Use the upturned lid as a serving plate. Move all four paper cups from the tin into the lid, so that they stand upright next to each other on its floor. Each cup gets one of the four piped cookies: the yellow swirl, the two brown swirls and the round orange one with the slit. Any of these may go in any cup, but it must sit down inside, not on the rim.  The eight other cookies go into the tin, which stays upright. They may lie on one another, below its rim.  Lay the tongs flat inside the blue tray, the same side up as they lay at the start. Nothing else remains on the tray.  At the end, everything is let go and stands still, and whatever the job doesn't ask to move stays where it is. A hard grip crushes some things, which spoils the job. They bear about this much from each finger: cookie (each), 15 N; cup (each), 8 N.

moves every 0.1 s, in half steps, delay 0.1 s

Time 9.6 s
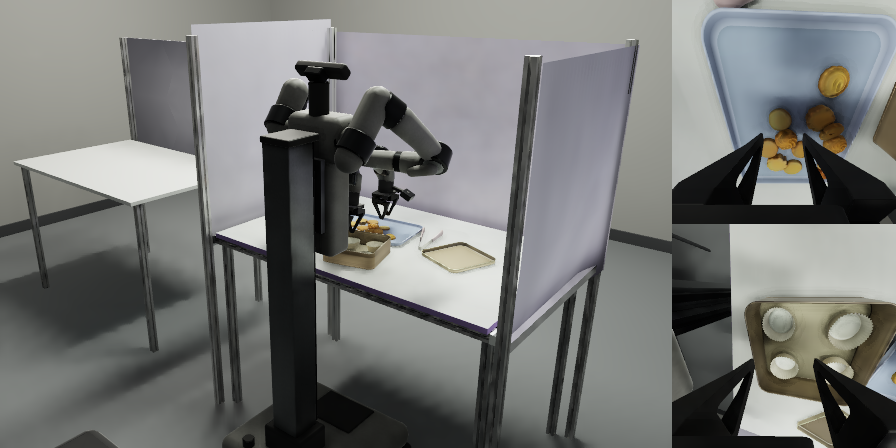C521 R511687723491598484541518589072e576615693 L547695787499600500448499414048e472612775

R476510502 L503506500
R481510502 L504504502
R484508500 L502504503
R492510499 L502504503
R499512498e498480514 L502504503
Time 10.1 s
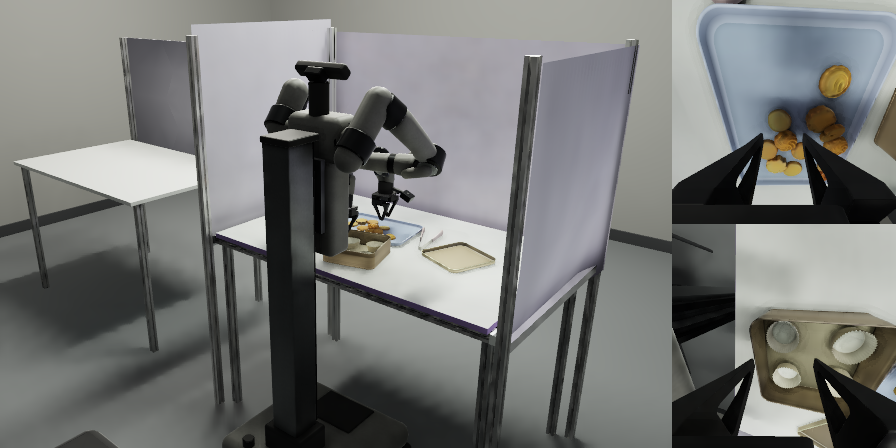C521 R507689723491598483540519590072e573617697 L547696787499600499448498414048e472612775

R500512500e500472516 L502504503
R505508506 L502504503
R503510510 L502504503
R501506507 L502502503
R501502504e499476511 L502500503
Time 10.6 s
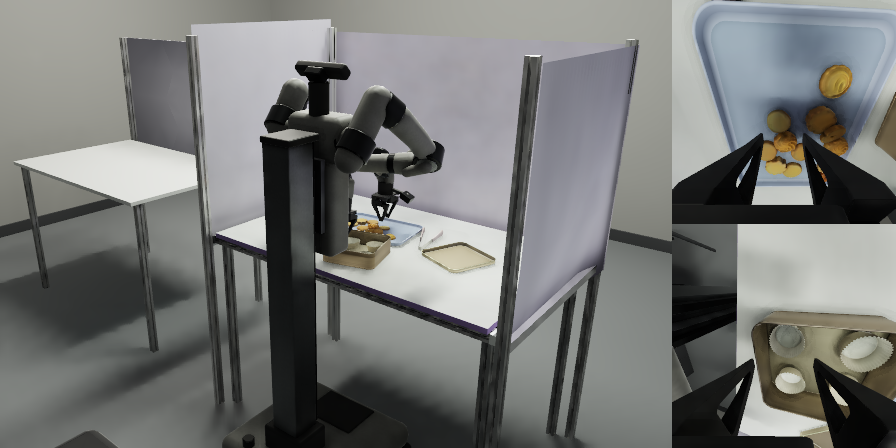C521 R506692721491598481540521589072e572614699 L547696787498600499449498414048e472613775

R501502504e499476511
R505500506
R503500508
R502500506
hold
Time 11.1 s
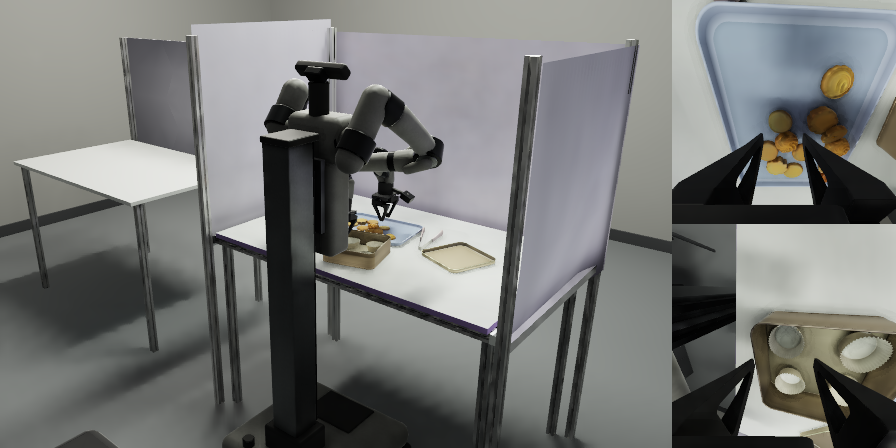C521 R506692721491598481540521589072e572612700 L547696787499600499449499414048e472613775

hold
hold
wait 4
R500506513501498502495 L501510502
R499514524501498502495 L502520503502502499500
R498524514 L502526503
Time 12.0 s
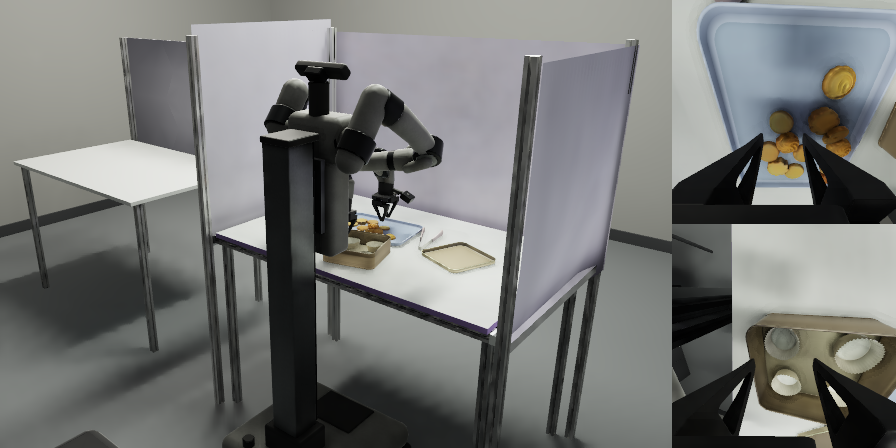C521 R506692724491598483539519590069e572611701 L548697788499600500448500414048e472613775

R495530497e487488518 L503526500
R492532481e488492514 L503522500
R496524485 L502518499
R493520488 L500516500
R493514491 L500512500
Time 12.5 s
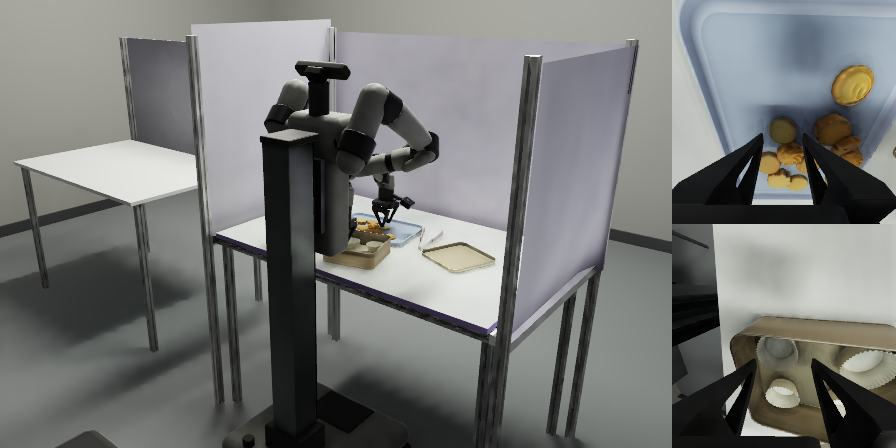C521 R506699723492598483539519590067e569609704 L548703788500600500448500415048e473617774

R490514490 L502510499
R494514492e493498508 L502510499
R495514494e493496508 L500510500
R497512492 L498510501
R499510498 L500510500
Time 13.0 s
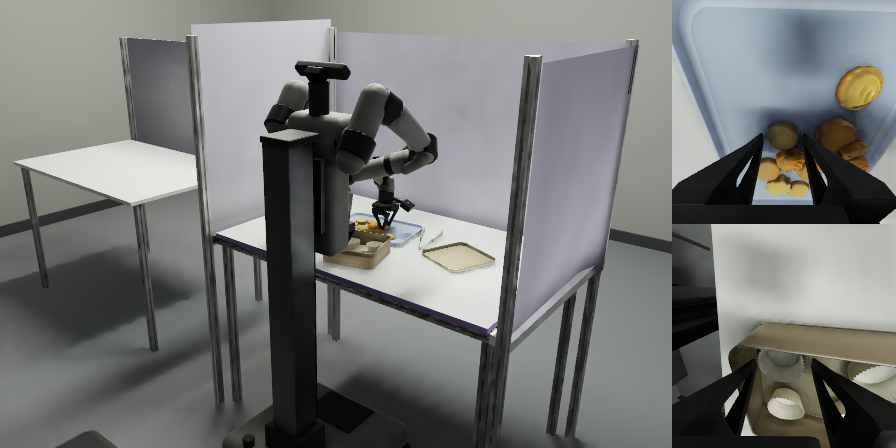C521 R504702722491598482539520590067e568610705 L548705788500600500448500415048e473618773

R498510497 L500510500
R498510494 L502506499
R499506496
R498502497
R496502498
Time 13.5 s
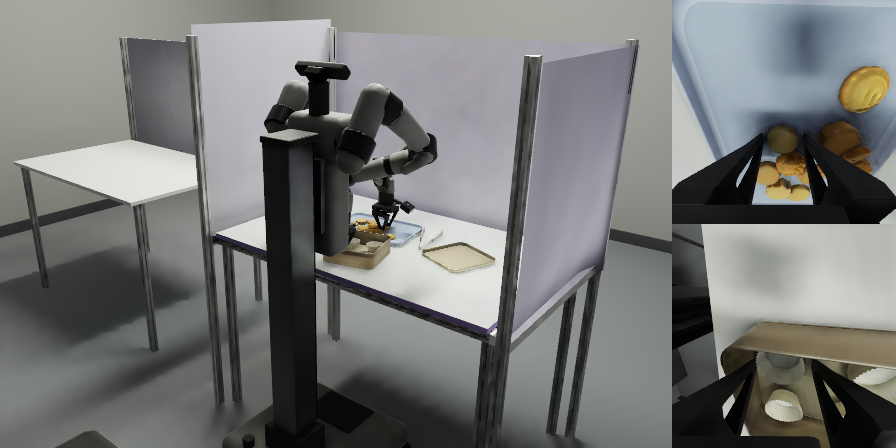C521 R505703722492598483539519590067e568610705 L548706788500600500448500415048e474619773

R498502497
R498502497
R498502497
R498502497
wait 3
R500500500500500500487 L500502500500500500484
R500500500500500500487 L498502501500500500484
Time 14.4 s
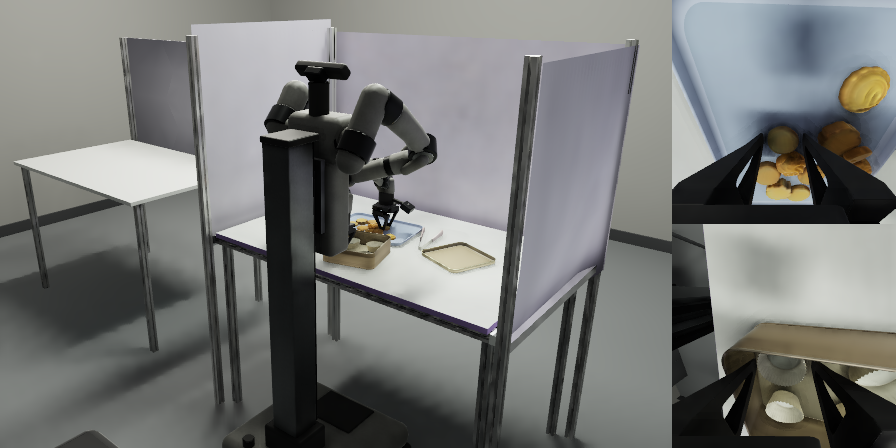C521 R505704722491598482539520590064e568611705 L548706788500600500448500415045e474619773

R500500500500500500493 L497502500500500500491
hold
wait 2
L500502497500500500507
R504472502 L499472498
R508444504499500498500 L498442501
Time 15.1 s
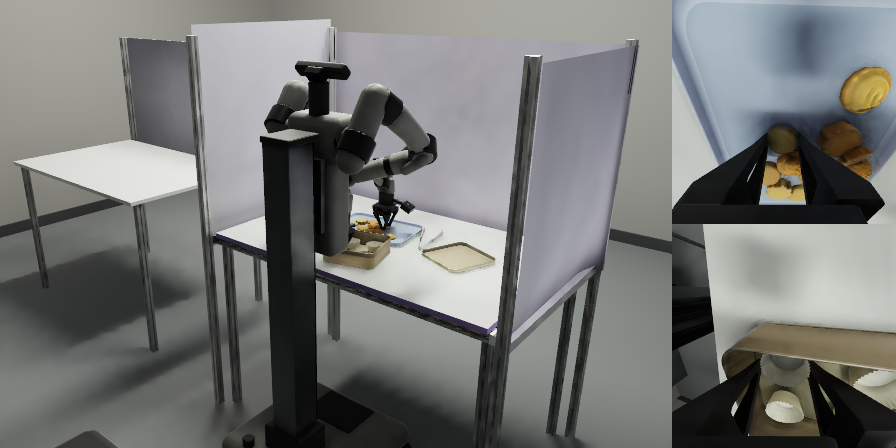C521 R504703722491598482539520590055e568610705 L548706788500600500448500415036e474618773

R511426504 L499422506
R517426515 L497418512
R514458502 L494452505
R510486500e502474503 L494482502
R507498499e498482504 L496498498
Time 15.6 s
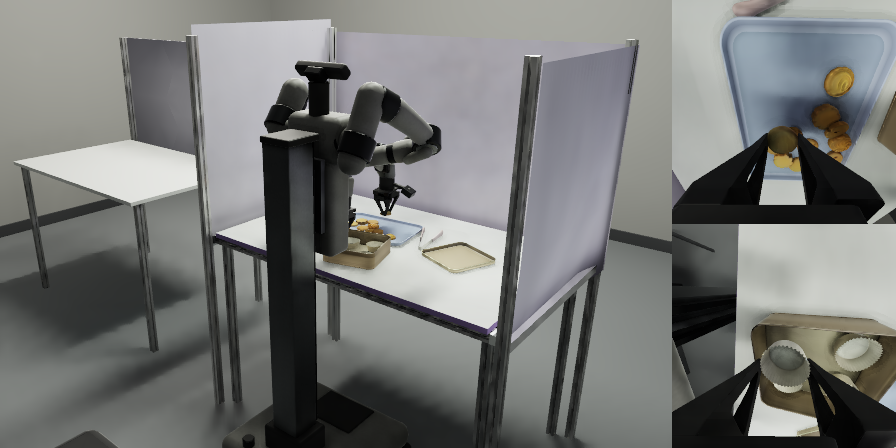C521 R505690723491598482539520590055e571603704 L549692789501600501448502415036e471611775

R504496502 L495498497
R502498503
R502498503
hold
hold
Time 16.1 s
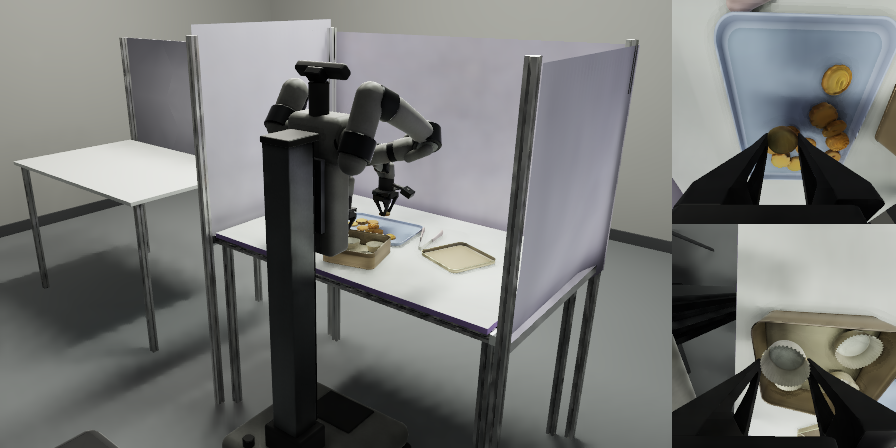C521 R506690723491598482539520590055e571601705 L548692789500600500448501415036e471611776

hold
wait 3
R516492500
R531484501 L500502500499500498500
R557486501
R568490502e522428467
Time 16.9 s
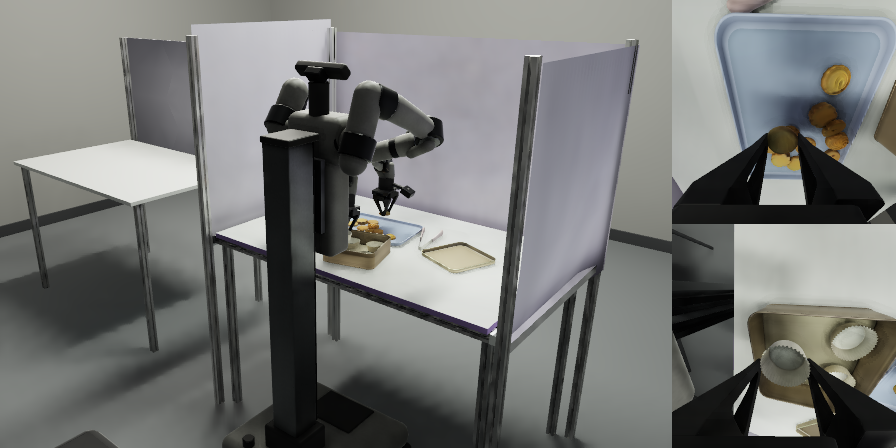C521 R510688723491598482539520590055e572596703 L548692789500600500448500415036e471610776

R576494499499498498500e519430462
R574494500
R570494501
R570496498
R568498499
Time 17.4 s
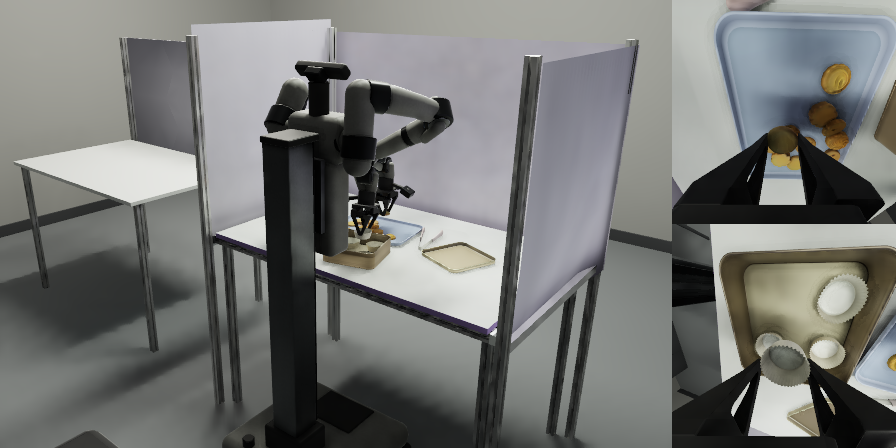C521 R526687724491598482537520590055e576582695 L548692789500600500448500415036e471610776

R568500499
R570500501
R568500502
R566500499
R566500499500500500500
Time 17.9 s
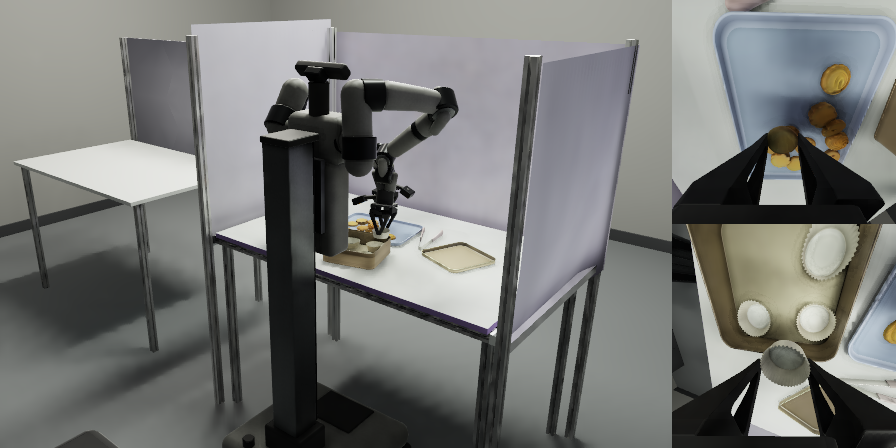C521 R542687725491598482537520591055e578574687 L548692789500600500448500415036e471611776

R563500499
R563500499
R560500498 L484494492500504500500
R559500497 L465486485500506500500
R559500497499498498500 L443488479501508502500
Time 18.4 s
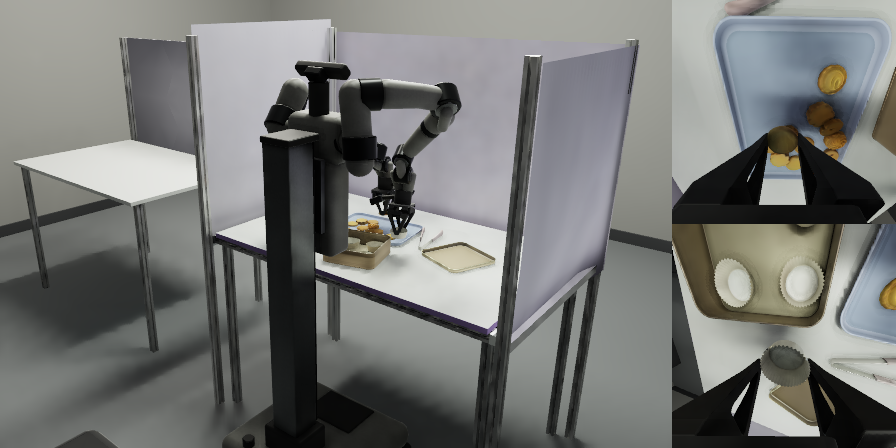C521 R556687726491598482537520591055e578570682 L547691787502600500446500416036e468610776

R556500496 L429496475501508504500
R554502498e508504478 L426496472501508504500
R553502496e510506477 L431496471501508502500
R552504494 L434498466501508502500
R545508495 L436500461501508502500
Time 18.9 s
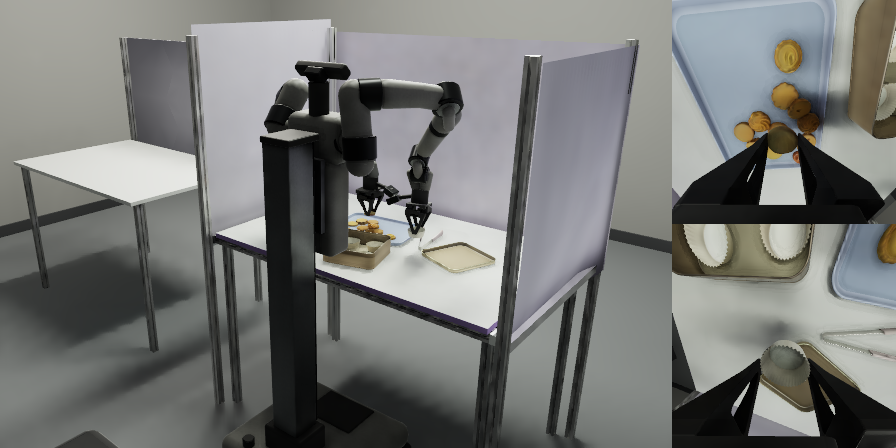C521 R571686726493598482536519591055e579569678 L532689779502600499439501421036e455605777

R540510496 L440504453500510503500
R542510498 L442506449500510503500
R540512496 L449506446500510503500
R539514494 L455504444501510504500
R533518494 L462502443502510503500
